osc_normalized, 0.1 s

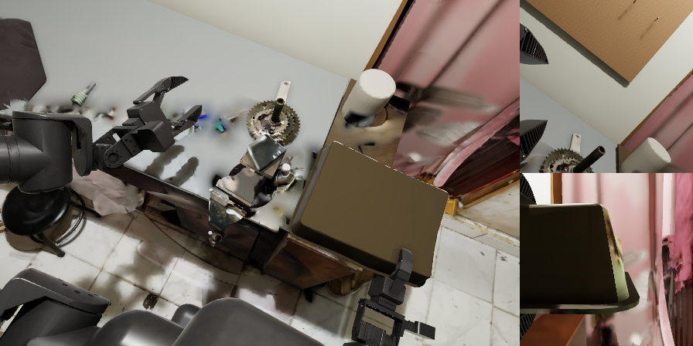R 441 -301 38, 100 -2 0, 0 0 -100, 94. L 498 312 255, 96 -24 -18, -29 -59 -76, 61. Camera 133 39 826, 40 9 -91, 39 -92 9

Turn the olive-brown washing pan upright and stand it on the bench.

[-0.005, 0.001, 0.046, 0.001, -0.004, 0.002, -1.00, 0.000, 0.000, 0.000, 0.000, 0.000, 0.000, -0.29]
